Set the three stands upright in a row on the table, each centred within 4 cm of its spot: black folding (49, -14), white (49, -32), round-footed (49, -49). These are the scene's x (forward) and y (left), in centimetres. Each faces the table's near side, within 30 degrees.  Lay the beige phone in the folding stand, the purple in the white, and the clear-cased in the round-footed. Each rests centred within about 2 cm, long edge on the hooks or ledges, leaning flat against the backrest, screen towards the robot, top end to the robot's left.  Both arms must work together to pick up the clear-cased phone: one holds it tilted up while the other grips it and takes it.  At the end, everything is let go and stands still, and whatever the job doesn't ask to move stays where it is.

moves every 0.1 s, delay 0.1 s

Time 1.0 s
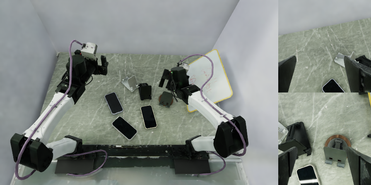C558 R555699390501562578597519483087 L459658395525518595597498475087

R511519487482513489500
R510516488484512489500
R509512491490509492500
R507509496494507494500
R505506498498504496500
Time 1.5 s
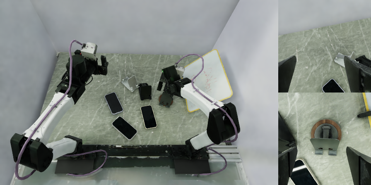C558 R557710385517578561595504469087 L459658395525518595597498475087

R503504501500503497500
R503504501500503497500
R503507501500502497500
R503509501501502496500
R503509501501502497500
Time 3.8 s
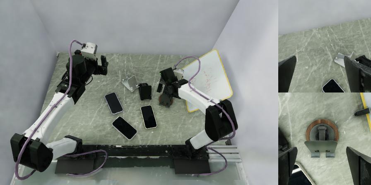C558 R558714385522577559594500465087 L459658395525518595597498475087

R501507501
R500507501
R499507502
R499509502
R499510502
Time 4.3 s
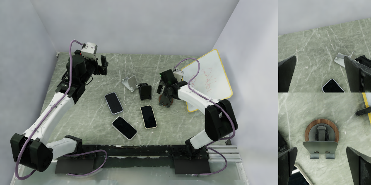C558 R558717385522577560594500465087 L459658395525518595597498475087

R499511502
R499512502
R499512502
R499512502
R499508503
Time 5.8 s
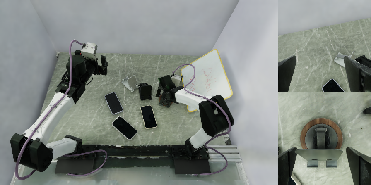C558 R558727385522577560594500465087 L459658395525518595597498475087

hold
hold
hold
hold
hold
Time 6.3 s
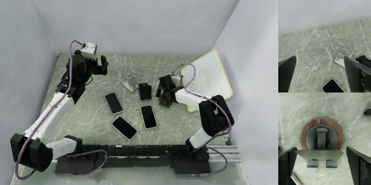C558 R558727385521577560594500467087 L459658395525518595597498475087

hold
hold
hold
R500499500500501500460
R500499500500501500460
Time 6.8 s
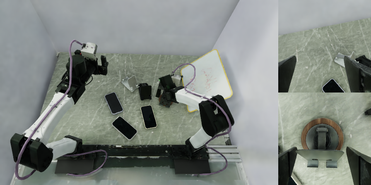C558 R558727385520578560595500468082 L459658395525518595597498475087

R500499500500501500460
R501499500500501499460
R501499500500501499460
R501499500500501499460
R501495500
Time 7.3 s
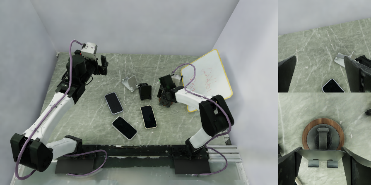C558 R558727385520578560595501468068 L459658395525518595597498475087

R501490500
R502479500
R502467500
R498458515501498500490
R493449531504494501490
R488454547506491502490
R486468553505487502490
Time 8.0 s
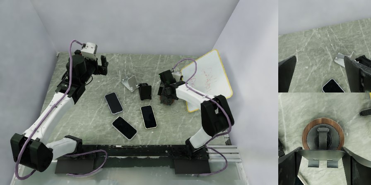C558 R558720388520579557595498469068 L459658395525518595597498475087

R485486551502485501490
R488494535501487501490
R485490538503487502490
R482482546506486503490
R480479555508486504490
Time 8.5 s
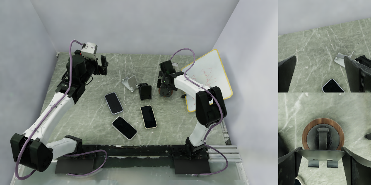C558 R556720400515582556598496480068 L459658395525518595597498475087

R481481558508485503490
R482483557507485503490
R483482547507486503490
R483486545507487503490
R485489538507488503490
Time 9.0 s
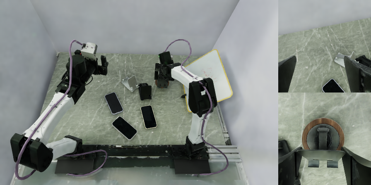C558 R552721417506581558600498493068 L459658395525518595597498475087

R486488534507490503490
R489493526507493503490
R491493520508495504490
R491492519509496504490
R491491518509496504490
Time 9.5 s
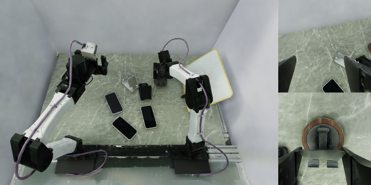C558 R550725421502582557600498500068 L459658395525518595597498475087

R493496515508497503490
R494500512506497503490
R495502510506498503490
R495501511506498503490
R495499511506498503490
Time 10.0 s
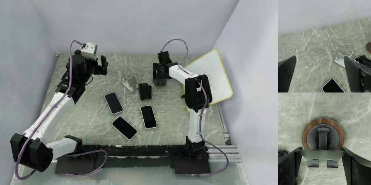C558 R549727423501581558600498501068 L459658395525518595597498475087

R494500512506498503490
R495500511506498503490
R495500510505498502490
R495499510505498502490
R496499510505498502490
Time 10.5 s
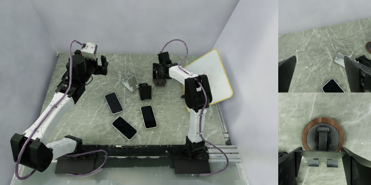C558 R549728423500581559600499501068 L459658395525518595597498475087

R495498510505498502490
R496499509505498502490
R496498508504498502490
R496498508504498502490
R496498507503498502490
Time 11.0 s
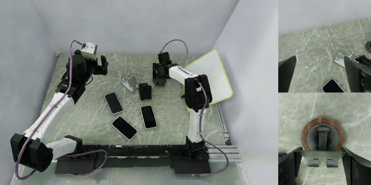C558 R549728424500580561600499501068 L459658395525518595597498475087

R496498505503499502490
R496498504
R497498502
R497498502
R499499502501500501520
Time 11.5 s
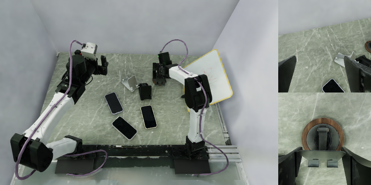C558 R549728425499579562600500502068 L459658395525518595597498475087

R499500501500500500520
R499495501500500500519 L504503500499500500500
R500491497 L509505500498499500500
R501480496 L518512500495497500500
R501469496 L525518500492495500500
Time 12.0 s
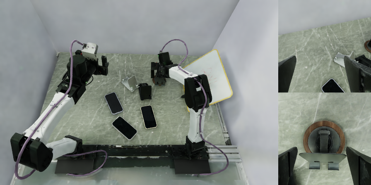C558 R548727426498578563600501502087 L461659395526519595597498474087

R505457495 L529523501489493500500
R509448494 L529522502489490500500
R511449490498500500500 L522512503491489500500
R523450484497500500500 L523509503492488499500
R531450481496500500500 L523510503492487499500
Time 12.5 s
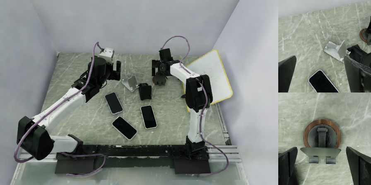C558 R550721426499580561600500502087 L475671394523534591597498476087

R538452476495499500500 L527514503491487499500
R529459479496499500500 L518510502493489499500
R526462479496498500500 L517511501492489500500
R523464478495498500500 L519510501492488499500
R526463476495497500500 L528512502491488499500
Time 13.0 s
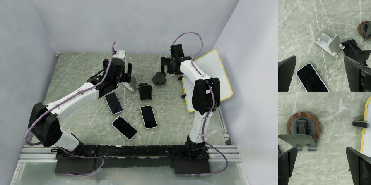C558 R563714422501583556600500500087 L486679394514546588599497485087

R519464480497498501500 L522511500493491500500
R521462481498498501500 L520515499492490501500
R519462481498498501500 L519515500491489501500
R520463480497498500500 L528515501491488500500
R513466483 L521512499493491500500
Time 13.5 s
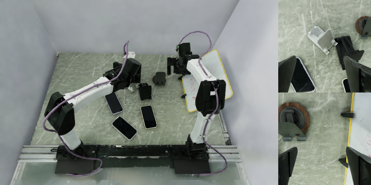C558 R571710417500586552600500501087 L498686395507556582600496494087

R513467483 L520517496491491502500
R512468483499498501500 L519516497491490502500
R513468482498498501500 L528516501490489501500
R510469485 L519514498493491502500
R508469486 L517518494491491503500
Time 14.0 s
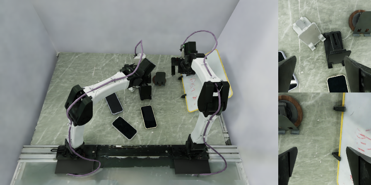C558 R577707414499587548600500501087 L511694396502566575600495501087

R505471486 L517518494490490504500
R504472486 L520513498491490503500
R502472488 L520518496491491503500
R501473489 L512520491490492505500
R501474489 L509516491491493505500
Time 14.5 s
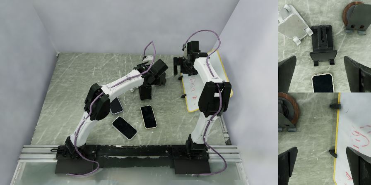C558 R579706413499588548600500502087 L522702396496574568599497510087

R500474489 L505510492493495504500
R500474490 L498510490495496504500
R500476491 L494510490496498503500
R500483494 L495509493497498502500
R500495495 L496511494498499502500
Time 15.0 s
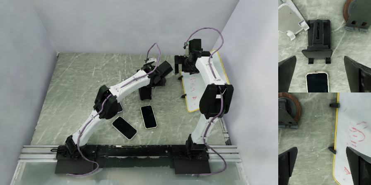C558 R579699412498586550600501502087 L525707395491577563599500515087

R500506496496500500500 L498507496
R500509498496500500500 L498508497
R500508500 L499505498
R500507502 L500503498
R500507503
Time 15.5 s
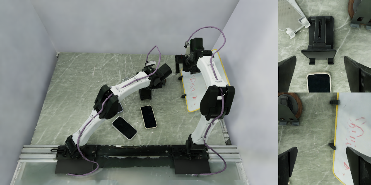C558 R579697410498587549600501503087 L524713394489579561599502515087

R500507503 L500495498
R500506503 L500491499
R500504502 L500491499
L499491498
R500498501 L499491498
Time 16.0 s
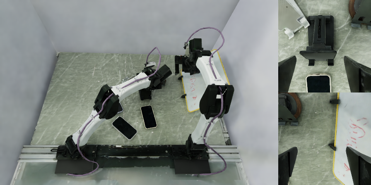C558 R579699410498588547600501503087 L525714394489579561599502515087

R500498501 L499491498
R500498501 L499491498
R500498501 L498492498
R500498501 L498492499
R500498501 L497493500
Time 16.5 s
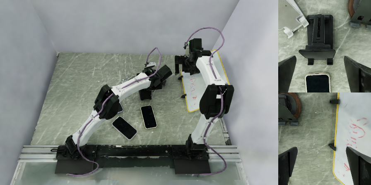C558 R579699410498588547600501503087 L525714394489579561599502515087

R500498501 L498495501
R500498501 L497499501
L498501501
L498501501
L498501501
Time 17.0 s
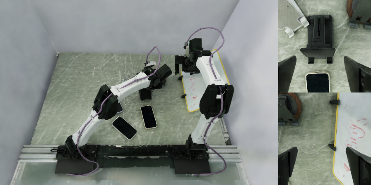C558 R579699411498588548600501503087 L525712394490578561599501515087

L498500501
hold
hold
hold
L498500503
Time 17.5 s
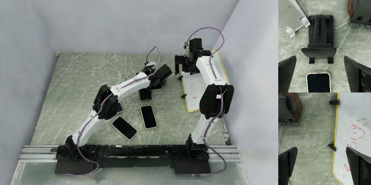C558 R579699411498588548600501503087 L524712394489578561599501515087

L497499505500499500500
L497499505
L498498504
L499500505
L499503505
L500506505
L500509505
L500512505
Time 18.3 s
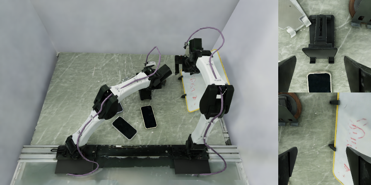C558 R579699411498588548600501503087 L524712393489578561599502515087

L499514505
L500514506
L501513506
L502511507502499498500
L501512507502499498500
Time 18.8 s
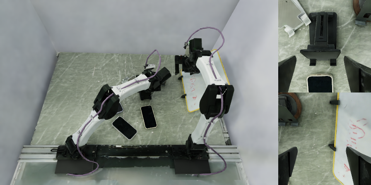C558 R579699411498588548600501503087 L524718393488579560599504515087

L501509506
L500509506
L501508506
L501509506
L500510506
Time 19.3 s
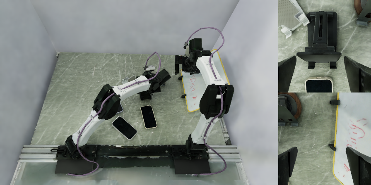C558 R579699411498588548600501503087 L524721393488579561599503516087

L501510506
L501508506
L500506505
L500504506
L499504505
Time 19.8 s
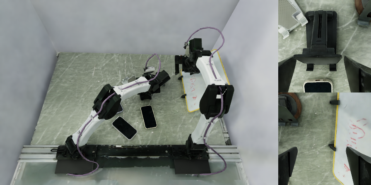C558 R579699411498588548600501503087 L524724393488578561599503516087

L499502505
L499502505
L499502504
L499501504
L499501503
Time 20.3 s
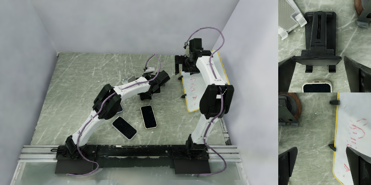C558 R579699411498588548600501503087 L524724394489578561599502516087

hold
hold
hold
hold
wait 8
L500501499499500500460
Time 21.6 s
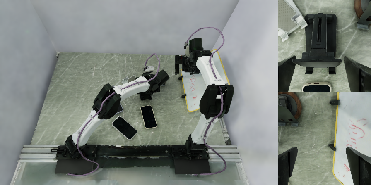C558 R579699411498588548600501503087 L524724395489578562599501517087

L500501499499500500460
L500501499499500500460
L500501499499500500460
L500501499500500500460
L500501499500500500460
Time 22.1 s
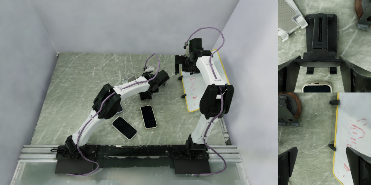C558 R579699411498588548600501503087 L524724395488578562599501517069

L504496498
L508492497500501500490
L514480498
L521470499
L512456504502500497490
L501447502504500495490
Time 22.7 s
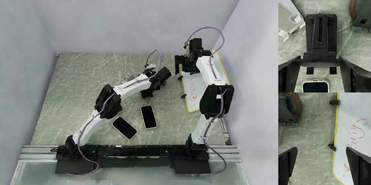C558 R579699411498588548600501503087 L526718397489578562599501517069

L483441501504501495490
L473430504506502493490
L466429510507503492490
L460436516507503492490
L460451520506503493490
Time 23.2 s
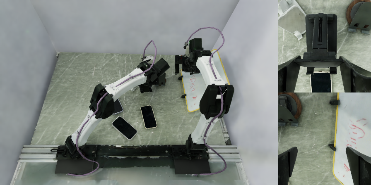C558 R579699411498588548600501503087 L519701397492577564599497516069

L475472516504504495490
L478485515502505498490
L477490514502506498490
L470489515501507499490
L473482515503505497490
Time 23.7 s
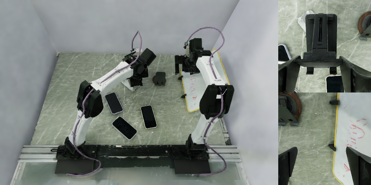C558 R579699411498588548600501503087 L505696401492578563599498514069

L473476519505505496490
L473477519505506496490
L469481518504507497490
L475483516504506497490
L473485517504506498490
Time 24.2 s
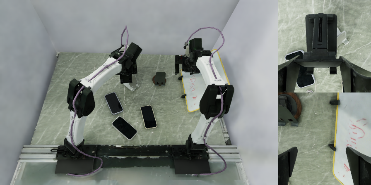C558 R579699411498588548600501503087 L489695407492579561599500513069

L474485517504507498490
L470486518503508498490
L475485517504506498490
L476492517505506498490
L478501516506506498490
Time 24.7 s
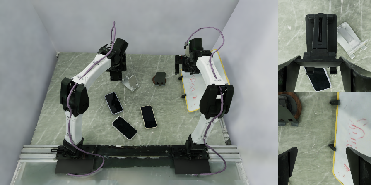C558 R579699411498588548600501503087 L475696411492581558599503510069

L477509516505507497490
L485502516506506497490
L489504519508505496490
L494508519510506495490
L497513517509506495490
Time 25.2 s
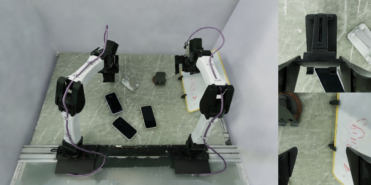C558 R579699411498588548600501503087 L465705413492583555600505507069

L494517517509505495490
L495513520510504495490
L499508521510503495490
L504506519510503495490
L507504519510503496490
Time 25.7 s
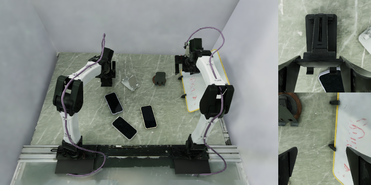C558 R579699411498588548600501503087 L460716413494583555600504505069

L507509516508503496490
L507507513507503497490
L507506514506503497490
L506507513506502497490
L506508512505502497490
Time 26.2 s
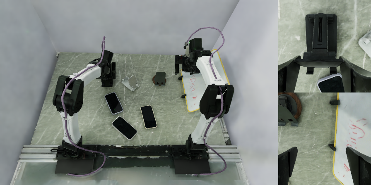C558 R579699411498588548600501503087 L460720415495581559600503504069

L506511511504502497490
L505510510504502497490
L505510511504502497490
L505510510504502498490
L505507511504502498490
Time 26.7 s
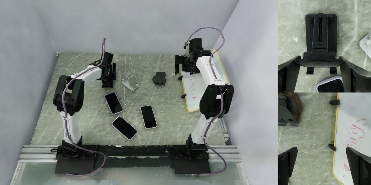C558 R579699411498588548600501503087 L461722415496580559600502504069

L505505511504502498490
L505503510504502498490
L504503510503502498490
L504503509503502498490
L504503508503502498490
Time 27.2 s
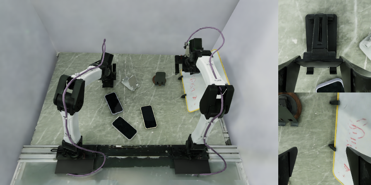C558 R579699411498588548600501503087 L461723416496580560600502504069

L503501506502501498490
L502500504
hold
hold
hold
